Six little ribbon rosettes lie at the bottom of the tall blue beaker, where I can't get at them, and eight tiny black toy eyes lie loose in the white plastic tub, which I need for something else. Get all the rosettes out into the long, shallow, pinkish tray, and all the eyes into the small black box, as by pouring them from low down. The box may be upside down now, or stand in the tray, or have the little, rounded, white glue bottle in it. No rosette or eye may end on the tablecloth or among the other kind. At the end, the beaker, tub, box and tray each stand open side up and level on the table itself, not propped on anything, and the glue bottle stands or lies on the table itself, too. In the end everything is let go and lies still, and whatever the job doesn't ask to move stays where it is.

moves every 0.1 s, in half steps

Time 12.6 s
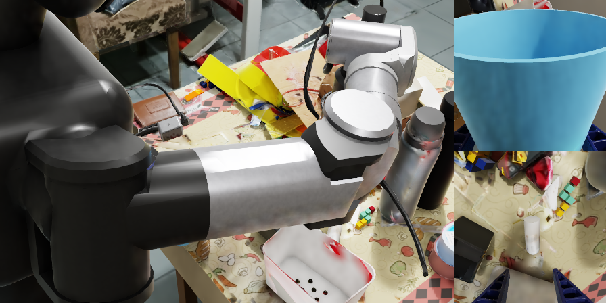C545 R549689413499600495596500471043e531609361 L482687403577529443505408461087e385628479

hold
hold
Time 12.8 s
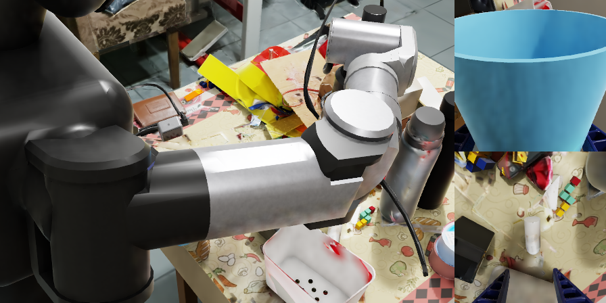C545 R549689413499600495596500471043e531609360 L482687404577529443505408461087e386628479

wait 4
R500484494502516493500 L501500504486502510490
R500468485503530489500 L502500508474506518490
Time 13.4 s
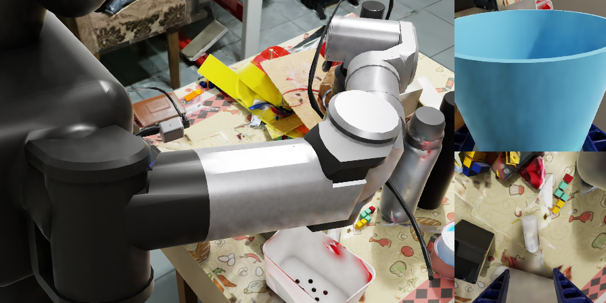C545 R549686413502600496593497462043e532608358 L482687404575528440510405469087e390626481

R496466478502530487500 L505504515474508518490
R493470477500532487500 L503506516473508521490
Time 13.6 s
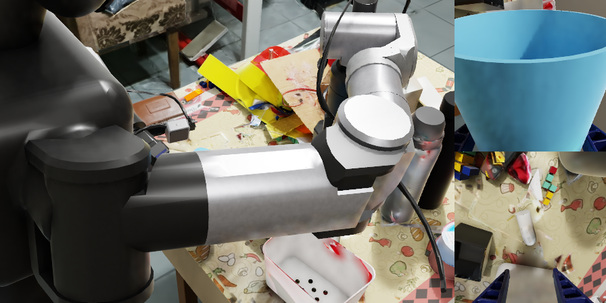C545 R549682410506600497587493450043e534606354 L482687406571526435517404479087e397622483

R493472475500530487500 L504502513473508521490
R496472472502530487500 L505498515473506521490
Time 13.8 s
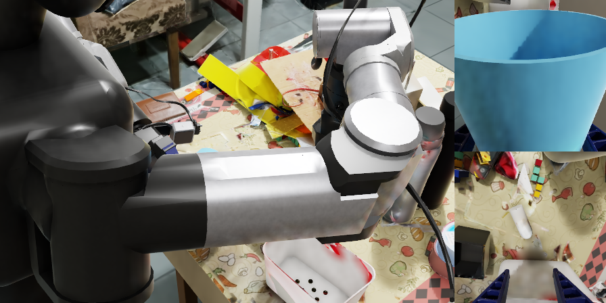C545 R548679408511599496579489440043e535605351 L483687407568524431524404490087e403619484

R495474470502532487500e513468467 L507498517473506521490
R493478471502532487500e510466472 L511500516473504521490
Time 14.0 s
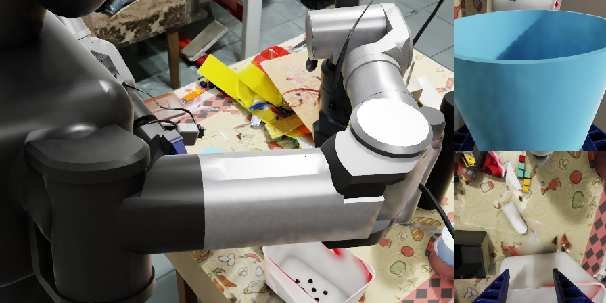C545 R548676405515599495570486430043e536602348 L484686409565522427532405500087e407618485

R495478470502530485500 L513502517473502523490e517512495
R495482468500530485500 L513502517473502523490e510520493
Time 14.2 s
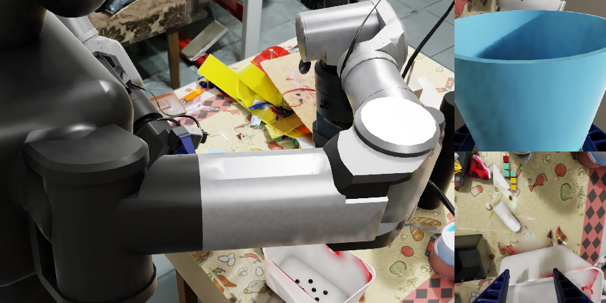C545 R547674402518598495562484423043e537600346 L484686410562520425539408507087e409619484

R495486470500532485500 L518502518476500518490
R496488472502532487500 L515504514479500515490
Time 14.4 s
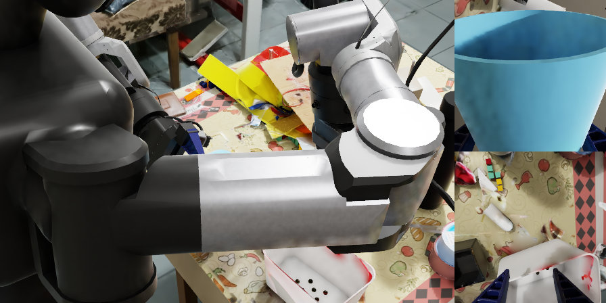C545 R547672398523597492548481414043e537598344 L486686413561517423546413518087e411621483

R496492472502530487500e502472487 L510504512486500510490
R496496472502532485500e502468491 L507504508490500509490e494518493
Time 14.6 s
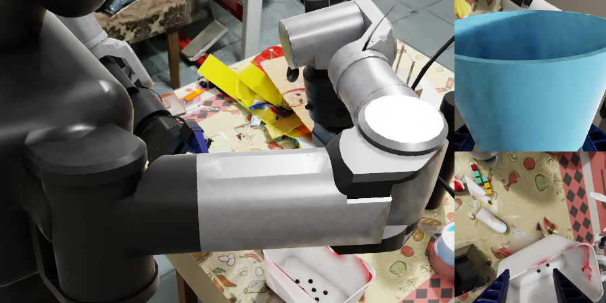C545 R547671396527596490536480409043e538596342 L487687414560516422550416522087e412622483

R496498474500532485500 L506500507490502507490e488520493
R496500474500532487500 L509500508491500505490
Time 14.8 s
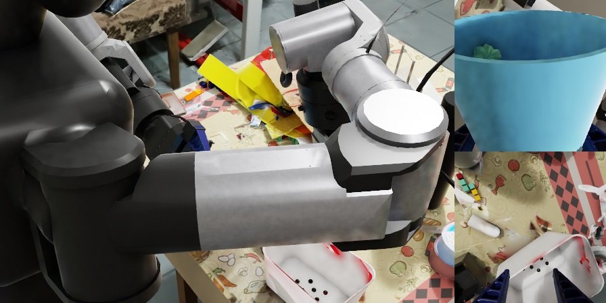C545 R546671393530594486522479405043e538594342 L488687415560514421552418525087e411624482

R498504478502532485496 L506498505492500507490
R498506480502532485500e498484507 L502496501490500507490
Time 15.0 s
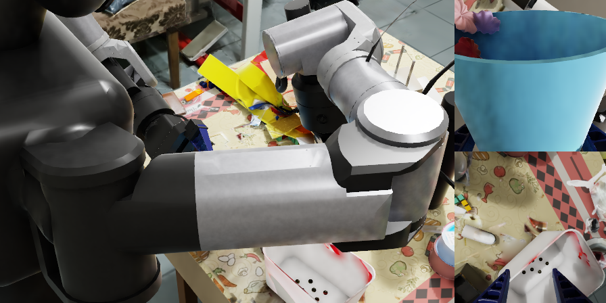C545 R546671391534593483508479403041e538594342 L488686415559513421554421528087e412624482

R494510481500530487500e497480511 L500496500492500507490
R499510482500532487500 L495496497492500507490e489510497
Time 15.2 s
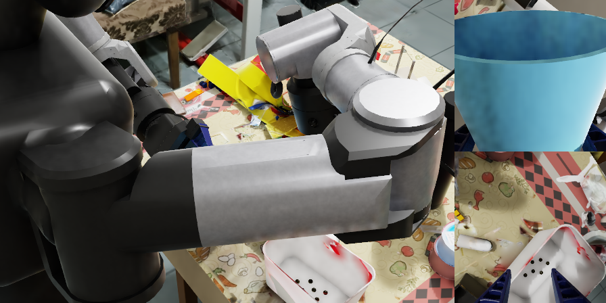C545 R546672389536591479495480402040e537592343 L488686415559512420557423530087e412625482

R495514485500532487500 L495496497490500507490e484512496
R498514486500532487500 L496496501490498507490
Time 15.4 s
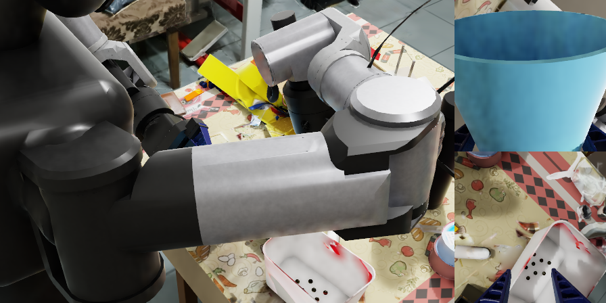C545 R545673388537589475482481403040e537592345 L487685415559511420559426533087e411626482

R498518486500532487500e494490521 L494492500490500507490
R498520486500534487500e493486525 L493486498488500508490
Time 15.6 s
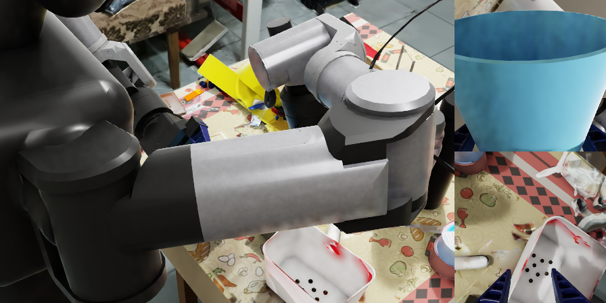C545 R545675386538588472472482406040e537592346 L487684415559509419560429536087e410626481

R502512491500528487500 L494482500490500507490
R500510494500520492500 L494480500492500507490
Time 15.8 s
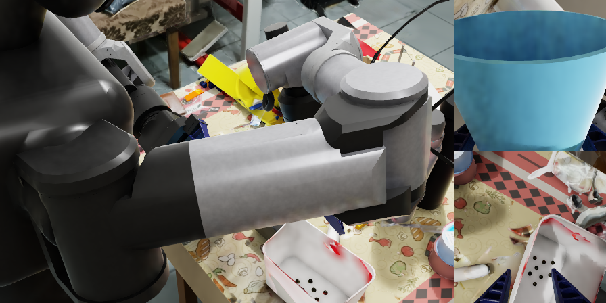C545 R545676385538586468459485410040e536591349 L486682416559508419563432539087e410625482

R499508496500514494500 L495482497493500504490
R499508496500512494500e494484516 L495486497495502504490
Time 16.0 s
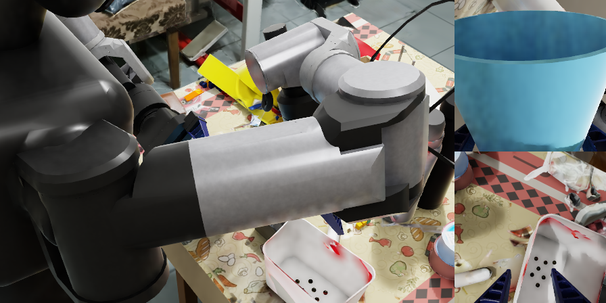C545 R545677385539586466454486412040e536591350 L486681416558507419564434540087e410624482

R501508496499508496500e492478515 L497490497
R503504497500516492500 L499496498e487506500
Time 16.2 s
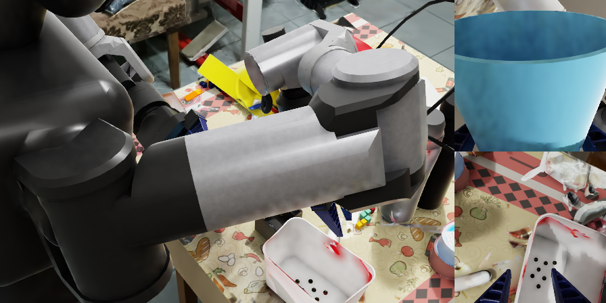C545 R545677385539585464450487414040e535589351 L486680416558507419565435540087e409624483

R500510494501528489500 Le487508498
R499510496500520492500
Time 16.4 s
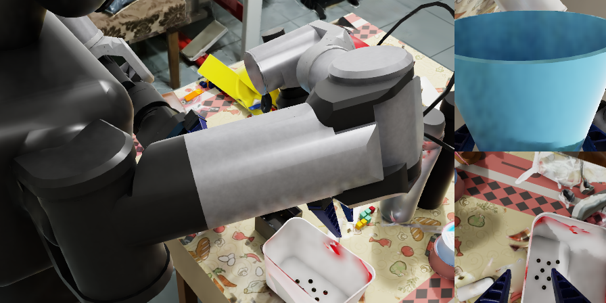C545 R545678385539584461442490419040e534590353 L486680415558507419564435540087e408625482

R498510494500522492500
R498510494501530489500e489492526
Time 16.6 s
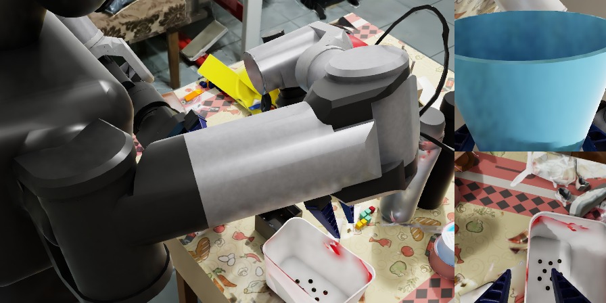C545 R545679384537583458434492425040e534590355 L486680416558507419565435540087e408625482

R501508496500518494500e491488519
R506498500
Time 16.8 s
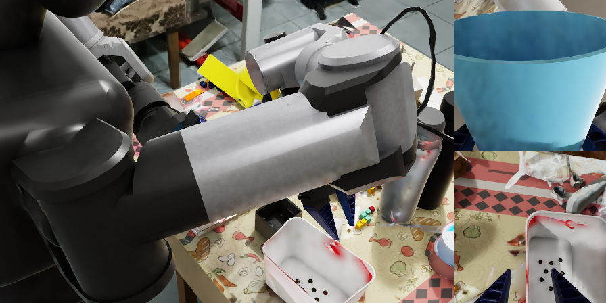C545 R545679384537582456430494429040e533589357 L486680416558507419564435540087e408625482

hold
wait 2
R501532498 L498498499510500493490
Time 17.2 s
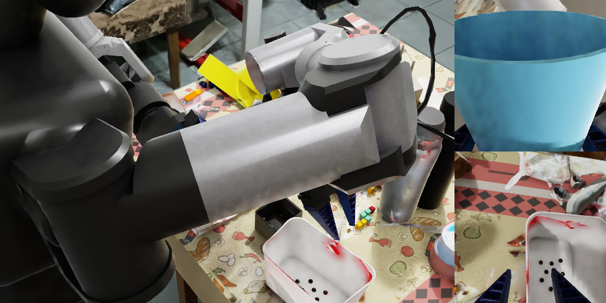C545 R545679384537582456430494429040e533589357 L486680416558507419564435540087e408625482

R503562497 L498496499522500483490
R502556493 L498494499516500485490
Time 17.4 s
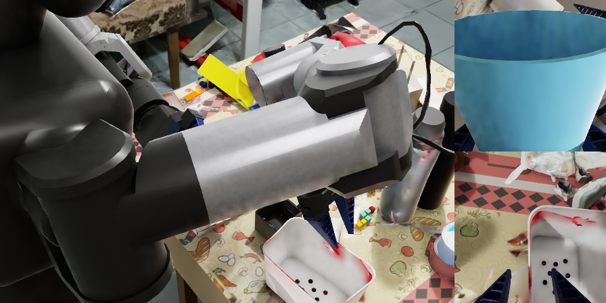C545 R545686384537582457430494428040e533593358 L485680416559510420559427534087e406623483

R503544495 L498496501518500484490
R503546497 L495502504527500479490
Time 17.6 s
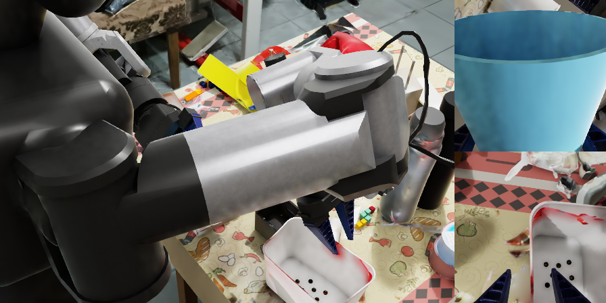C545 R546689384538582457430494428040e533595358 L485680416559512420556422529087e405622484

R501532496498502501460 L494500508529500477490
R499512496498502501460 L494500508527500477490
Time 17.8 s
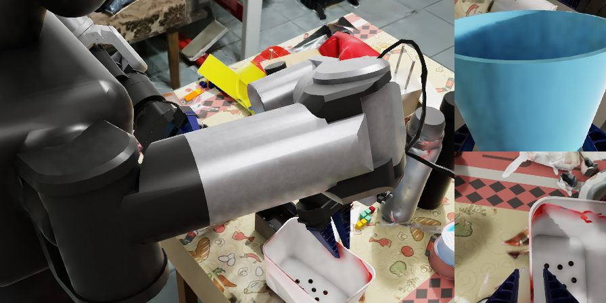C545 R546692384537582456430494429015e533597359 L484680417561517422547413518087e402620484

R499504498500500500475 L495502512529500477490
R498504499500500500495 L493502512529500477490
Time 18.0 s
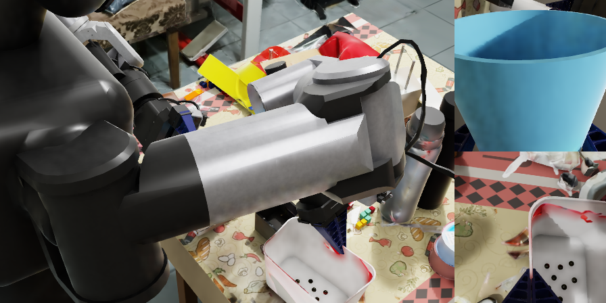C545 R546692384537582456430494429003e533597359 L484681419562520424539408508087e399618485

R498504499 L492504517529498479490
R499506498 L492504517529498479490
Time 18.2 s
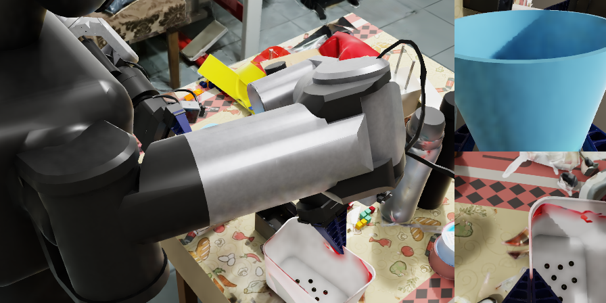C545 R546692384537582456430494429003e533597359 L483682421565523427531405497087e396617485

R496476501 L492504517527496479490
R495444506 L494504516525496480490
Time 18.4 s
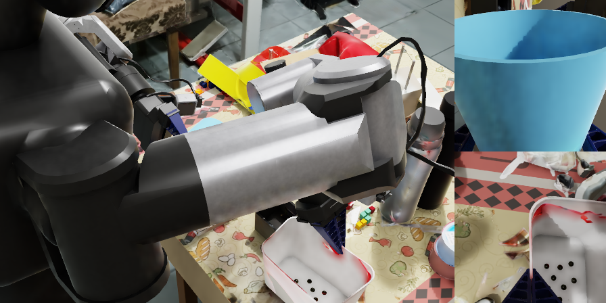C545 R546691383537582455430493429003e533596359 L483682422567525430525404489087e394616485

R499444511 L495504512515496487490
R495448518506496500498 L496504514517496487490
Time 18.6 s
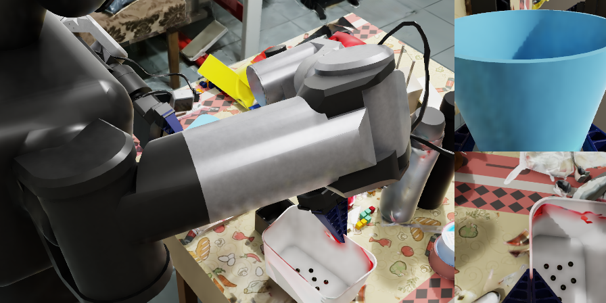C545 R545684385537582456430494429003e533592358 L482683424570526433518404481087e391616484

R488440522509494502498 L493506519522496483490
R492448521508496500498 L496504514517496489490
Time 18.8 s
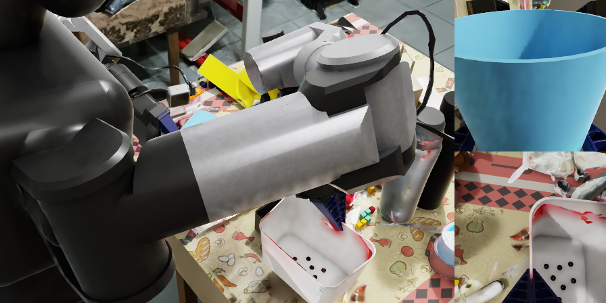C545 R544678387537583459431496428003e533588357 L481683426572528437513405473087e388616484

R487450527513494500498 L496506516517496489490
R481444533520490503498 L496506520522496483490
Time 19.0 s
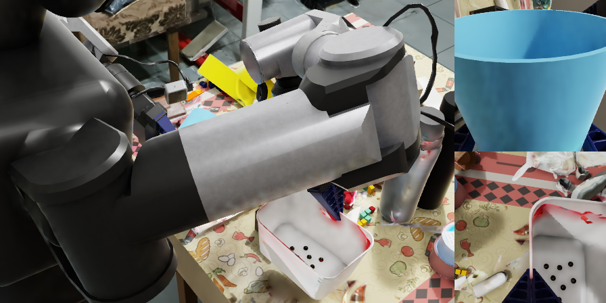C545 R542673389537586464433499426003e533585355 L481684428575528440508406466087e386616483

R486454531517490501498 L495506518517496489490
R482460532516492504498 L494506516517496489490
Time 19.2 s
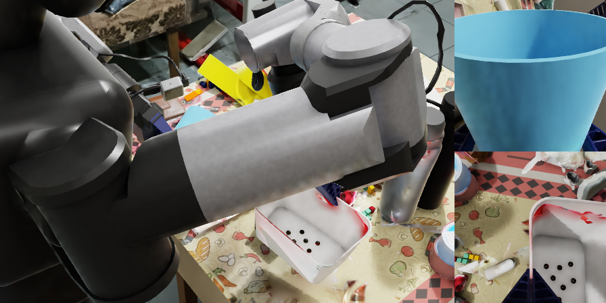C545 R541669392538588471435502424003e533582352 L480685430577529443504409459087e383616482

R475454543520490504498e495458483 L494508523524494482490
R484462536517490501498e494462487 L494506516517496489490
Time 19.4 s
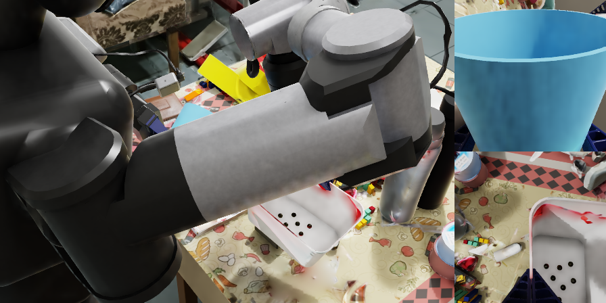C545 R538665397537590478438507422003e533578351 L480686432579529447500412452087e380617481

R481466535518490503498 L495506518517496489490
R474466545521490506498 L495508526528494483490
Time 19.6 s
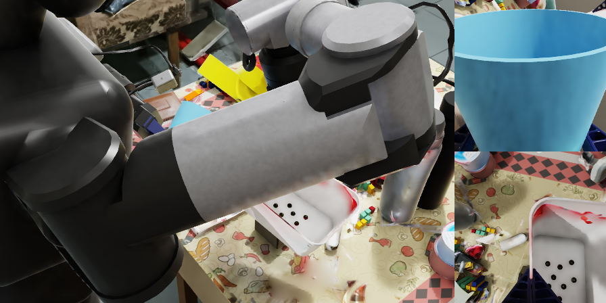C545 R536662400536592485440511421003e533576349 L479686434582529450496417444087e378617480

R482472537516492504498 L495508518516494491490
R480478537516492504498 L496506516516496489490
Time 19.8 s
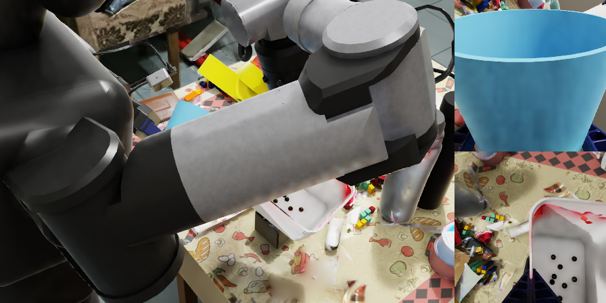C545 R534660404535593491442514420003e532575348 L479687436584529454493421438087e375618479

R473476550521488506498 L495510526528496481490
R470476559525486507498 L493516531530494483490
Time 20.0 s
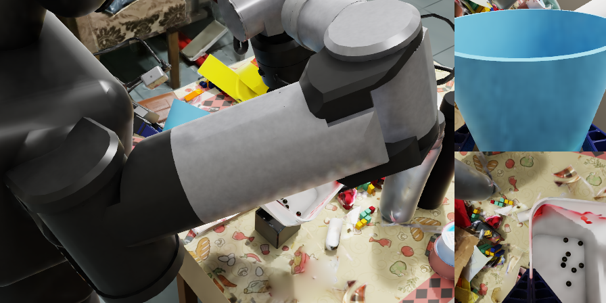C545 R531658410532595501445519418003e533574347 L478688439586528458489430430087e372620477

R469482557525486507498 L493516531530492483490
R470492553524486510498e510520485 L495514531530492483490
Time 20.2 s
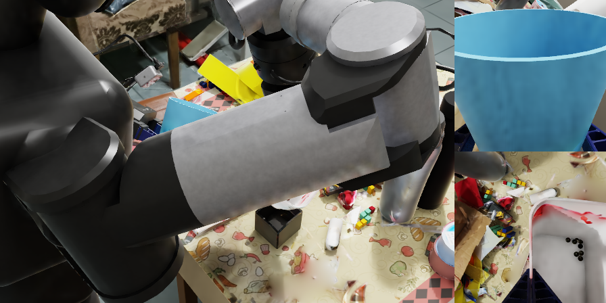C545 R528656416529595511449525418003e533575346 L478689442589527463486440421087e368622474

R473498550524488510498e514528483 L495516531531492485490
R476506547524488512498 L495516531533492484490
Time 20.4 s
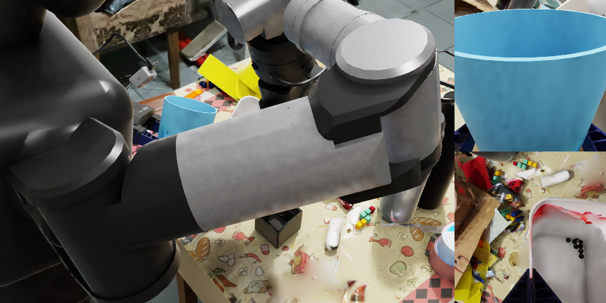C545 R525656421525595521452531418003e534578344 L477691445591526469484451414087e365625470

R475510543524488512498 L494516529532492482490
R479516535522488512498 L494518529530494483490
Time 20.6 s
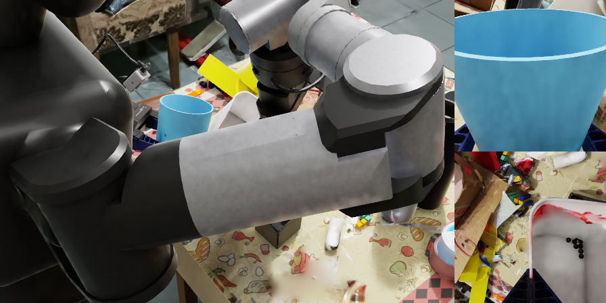C545 R523658425520593530454536419003e536580342 L477692448594523474483463408087e363629466

R481520533522486512498 L496518528531494485490
R488526529522488512498 L495518526533492486490
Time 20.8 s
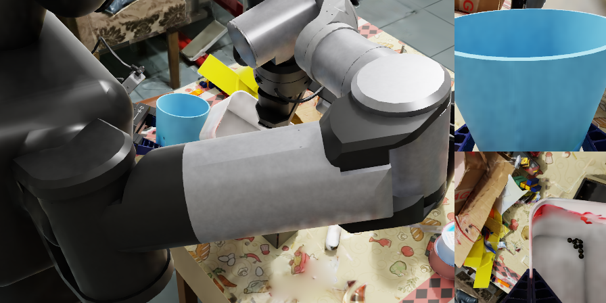C545 R521659428515592537456540419003e536583340 L476694450595521477483473405087e361631463

R488528524521488515498 L497516524533492484490
R491532517521488515498 L496518522531492485490
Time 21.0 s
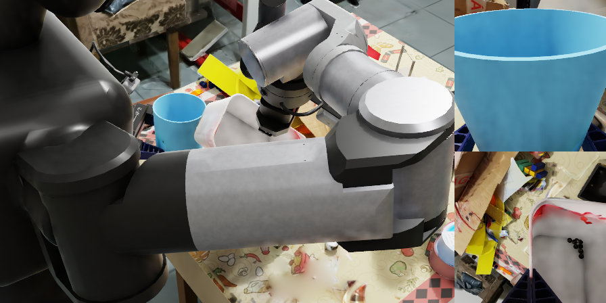C545 R520663432507588546458545421003e538587335 L476696453597517483484490402087e360636458

R496532516520490513498 L496520522528494488490
R498522507511494509498 L498512513515496494490
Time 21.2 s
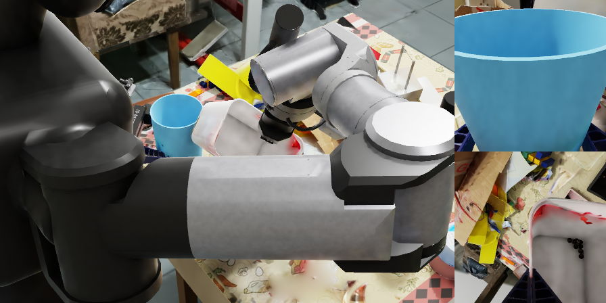C545 R519666433501585552459548422003e538591332 L476697455598515486486499401087e359639454

R503518503509496508498 L498514509
R502518506511494509498 L499518504
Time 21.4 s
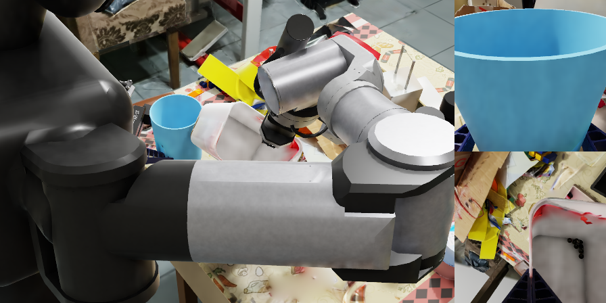C545 R519668434497583555460550423003e538593331 L475699456598514486486500401087e360640454

R502522501511494509498e501534477 L499518504
R504516501508496506498e501528481 L501512502
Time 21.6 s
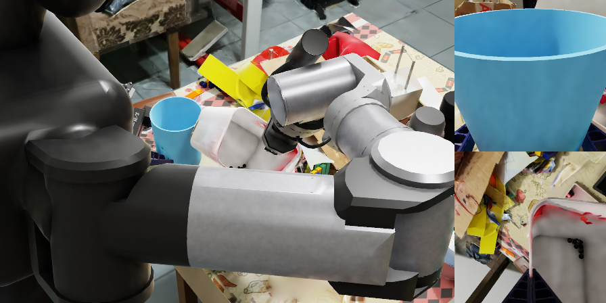C545 R519670434494581558460551424003e539596329 L475700456598514487486500401087e361641453

R504510501506498507498 L502506499500500500517
R503506503508498506498 L502502499500500500517
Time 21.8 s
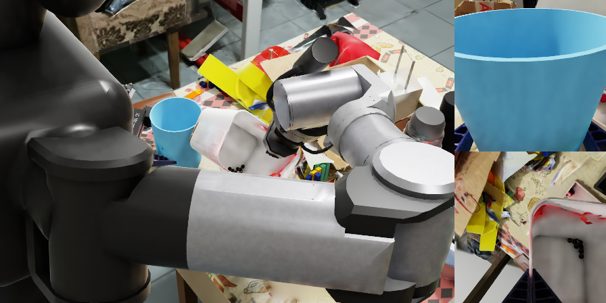C545 R519671434491580560460552425003e538598327 L475701456598514487486500401096e361641453

R504510501508498506498 L502502499500500500512
R502510501508496506498
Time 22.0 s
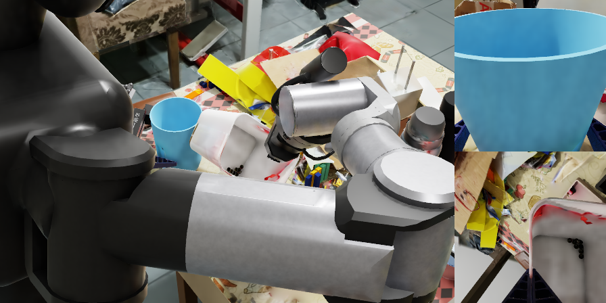C545 R519672434489578561460553425003e538599326 L475701456598514487486500401102e361641453

R505508503508496506498 L499502498
R505506503506498505498
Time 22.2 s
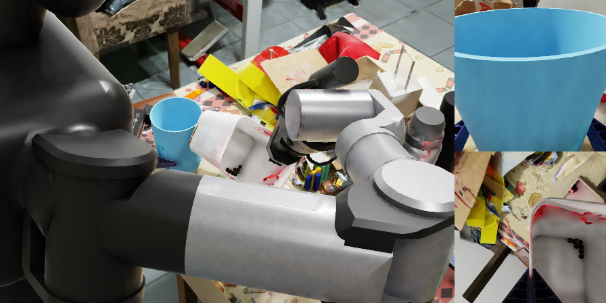C545 R519674434486576563461554426003e538601325 L475701456598514487486500401103e361641453

R506502500
hold
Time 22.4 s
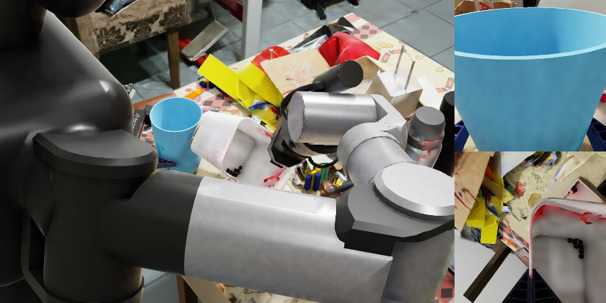C545 R519674434485576564460554426003e538602325 L475701456598514487486500401103e361641453

R502496501
R501496502
R501498502
